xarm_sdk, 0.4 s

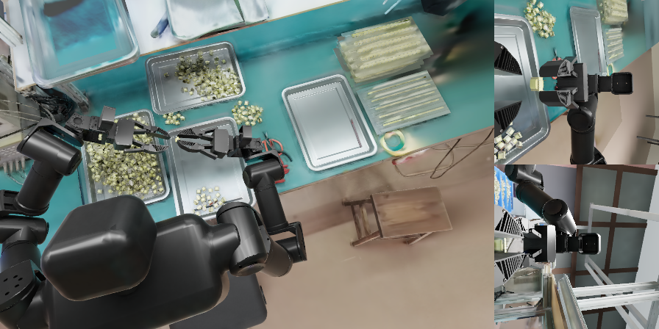R 348 -140 247, 27 89 37, 96 -28 -1, 16. L 359 -88 231, -27 -84 -48, -95 31 0, 28. Camera -22 -232 1062, 27 -9 -96, -30 -95 0
right.set_servo_cartesian([347.6, -140.3, 247.4, -0.9, -68.1, -105.7])
right.set_gripper_position(147)
left.set_servo_cartesian([359.1, -88.3, 231.4, 179.9, -61.6, -107.8])
left.set_gripper_position(256)

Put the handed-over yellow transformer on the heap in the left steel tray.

right.set_servo_cartesian([347.5, -141.0, 248.2, -0.6, -68.3, -106.0])
right.set_gripper_position(0)
left.set_servo_cartesian([363.4, -87.6, 235.8, 180.1, -63.1, -106.4])
left.set_gripper_position(249)
